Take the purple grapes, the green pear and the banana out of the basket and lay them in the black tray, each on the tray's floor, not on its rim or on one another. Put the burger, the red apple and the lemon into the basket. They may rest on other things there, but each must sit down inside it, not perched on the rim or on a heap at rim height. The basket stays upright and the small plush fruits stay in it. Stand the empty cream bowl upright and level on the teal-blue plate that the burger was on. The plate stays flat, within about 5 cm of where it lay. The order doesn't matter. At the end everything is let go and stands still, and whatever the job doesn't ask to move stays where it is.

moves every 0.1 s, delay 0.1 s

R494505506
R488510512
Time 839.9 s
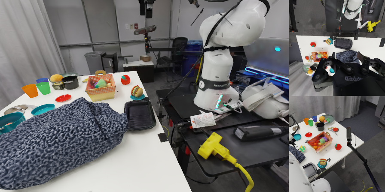C528 R501497381498599516521516404089e619436390

R479518521500501500500
R471524528500502501500
R473523528
R472525529
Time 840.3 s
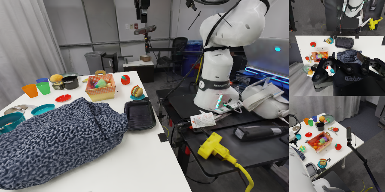C528 R496501385499599515519515403089e616434390

R471525530502500501500
R469526533
R477521526
R476521527501500501500
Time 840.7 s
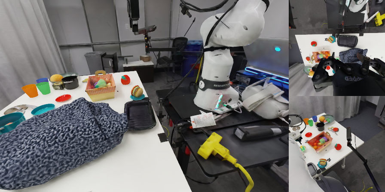C528 R488507392499599515517515403089e608431389

R474522528
R470524532501500501500
R476519527
R474519528
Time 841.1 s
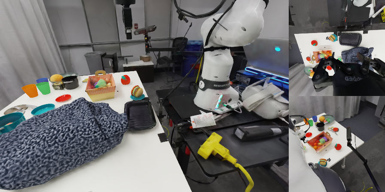C528 R481514399498599515515515402089e601428388

R471519530502500501500
R467521533
R474517528
R473518529501500500500
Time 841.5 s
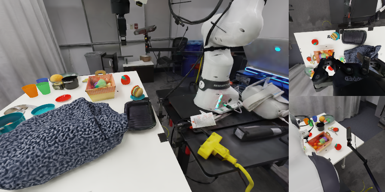C528 R475520405498599515514515402089e592426388

R470519530
R467521533501500501500
R473517528
R472519529
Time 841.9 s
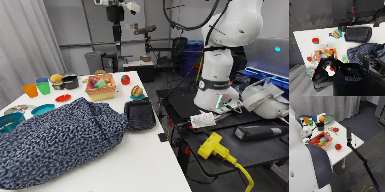C528 R467526412498599515512515402089e582424389

R470520529502500500500
R467522532
R473518527
R472520528501500500500
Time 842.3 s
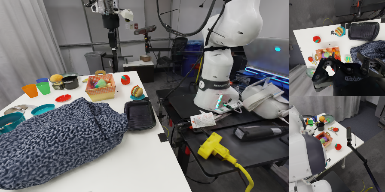C528 R460532419498599516511516402089e572424389

R470521529500501501500
R466523531
R472519525
R471520525
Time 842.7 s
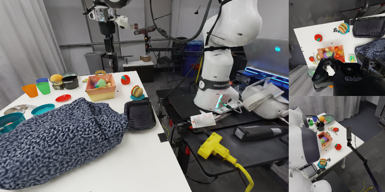C528 R453538427498598517509517402089e561426389

R469522526499501501500
R466524529
R472519524
R471521526
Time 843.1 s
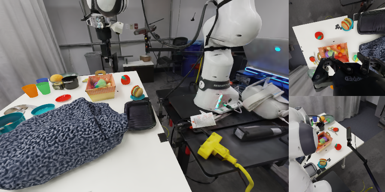C528 R446544434498598517508517402089e551429390

R469522527499500501500
R466524530499501502500
R472520525
R471522526
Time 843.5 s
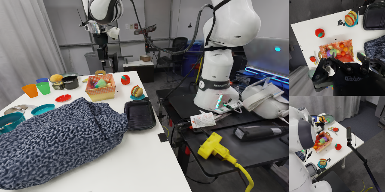C528 R439550440498598517506517402089e541433392

R470524527
R467526530499500501500
R472521524
R472525524499500501500
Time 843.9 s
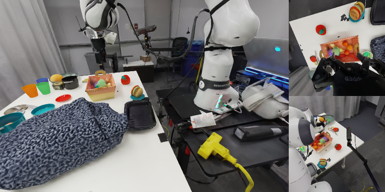C528 R433557447498598517505517402089e531439394

R471528524499500502500
R470530524499501502500
R474526521
R478526517
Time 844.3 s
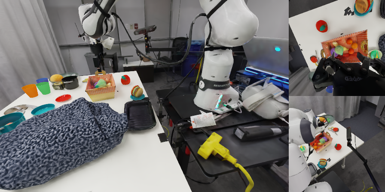C528 R427564454499598518503518402089e523446396

R481524513
R484522511
R486520509
R488517508
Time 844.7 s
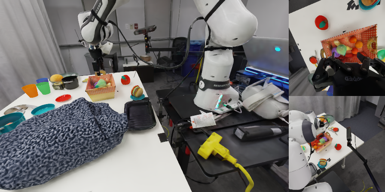C528 R423571458499598518502518402089e518451399

R490514506
R491512505
R491510505498499502500
R491510505498499502500
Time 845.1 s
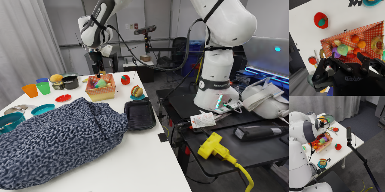C528 R421575459499598518502518402089e515455400

R492510505498499502500
R493508504498499502500
R494506502498499502500
R494504501498499502500
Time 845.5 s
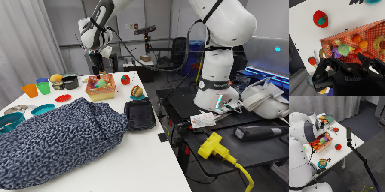C528 R420577461499598518502518402089e514456400

R495503500498499502500
R495502500498499502500
R496502501498499502500
R497502501
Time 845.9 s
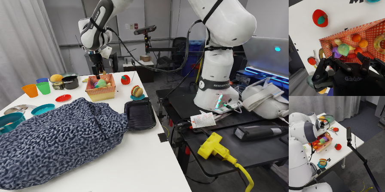C528 R420577460499598518502518402089e514457401

R498502501
hold
hold
hold
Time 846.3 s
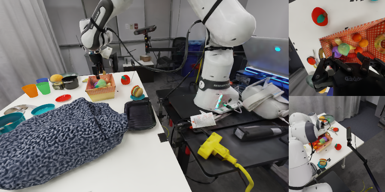C528 R419578461497599516502517401089e514457402

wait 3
R501509502
R501518503501501501500
R500526504
R501529505
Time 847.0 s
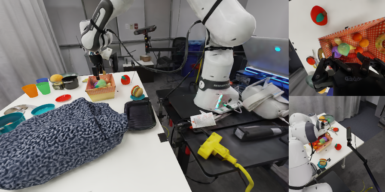C528 R419580461497599517502517401089e513459402

R501526504
R500517503
R499512503
R498509502
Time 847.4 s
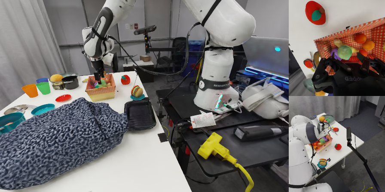C528 R419588462497598517502517402089e510462403

R498509502
R498509502
R498510502
R498510502
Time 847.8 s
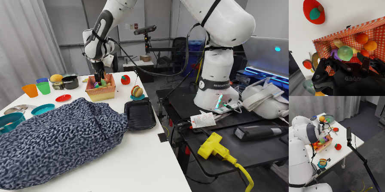C528 R419590463497598517502517402089e509464403

R498509502
R499506501
R499503501
hold
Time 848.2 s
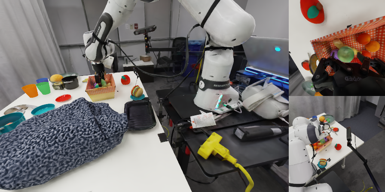C528 R419593463497598517502517402089e509466404

hold
hold
hold
R500501500500501500460
R500501500500501500460
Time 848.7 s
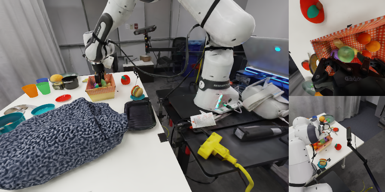C528 R419593463496598517502517402088e509466404

R500501500500501500460
R500500500500501500460
R500500500500501500460
R500500500500501500460
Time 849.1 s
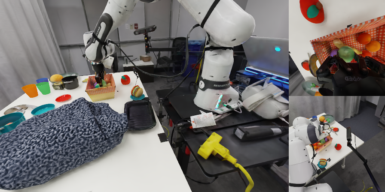C528 R419593463496598517502517402056e509466404

R500500499500501500460
R500500499500501500460
R500492498500501500460
R501483497
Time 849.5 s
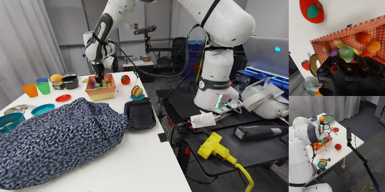C528 R419593463496598517501517402054e509466404

R502468494
R503454491
R507436486
R511425482
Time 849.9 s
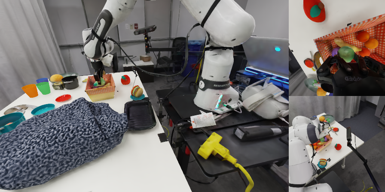C528 R417587463494598517501517402054e510463404

R523425470500502497490
R535431462500504496490
R545454456501508496490
R551475454501511496490
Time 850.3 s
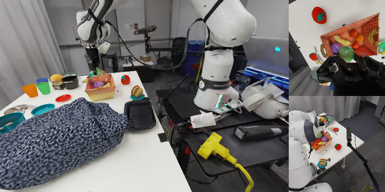C528 R416567456493599516498516401054e517452399

R554491455502513496490
R545497469502509496490
R543500471502509497490
R541501471502510499490
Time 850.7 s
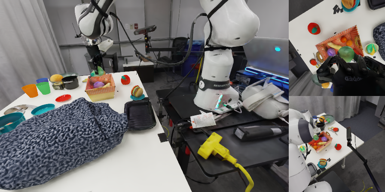C528 R425564444498599515487515402054e524444393

R542502467503511500490
R535499474503508500490
R536499472503508500490
R538499471502509500490
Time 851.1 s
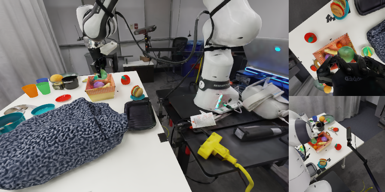C528 R433567435500599516477515404054e528441390

R541501467502510500490
R534499474502507501490
R535499473502507501490
R536499471502509501490
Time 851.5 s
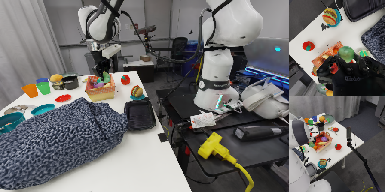C528 R440569426502599516467515407054e532438387

R540500467502511501490
R533498474502508501490
R534499473502507501490
R535500472502508501490
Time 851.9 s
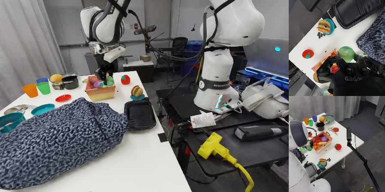C528 R447571417503599516458516411054e536435385

R539501468502510501490
R532499475502507501490
R533499473502508501490
R534500472502509501490
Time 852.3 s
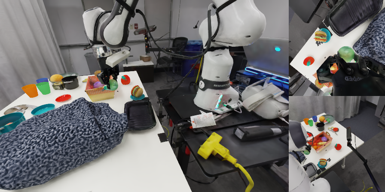C528 R454573408505599516450516415054e540433383

R538502467501510501490
R531500474501507502490
R532500473501507502490
R533500471501509502490
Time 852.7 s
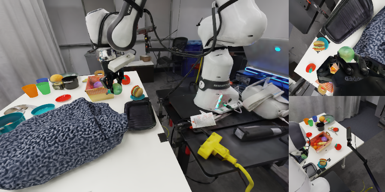C528 R461575399506598516441517421054e543431382

R537501466501510501490
R531500473501507501490
R531500472501507502490
R532501471501509502490
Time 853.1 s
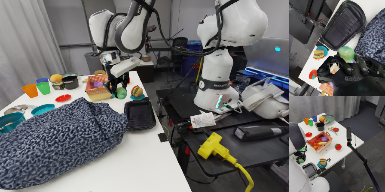C528 R468577390508598516434517427054e547430381

R536502466501510502490
R530500474501507501490
R531500473501507502490
R532501472501509502490
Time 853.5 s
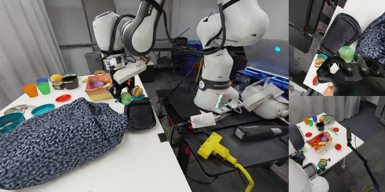C528 R475579381509598515427517434054e549429380

R535503467501510502490
R529501475501507501490
R529508476501508501490
R529514478500509502490
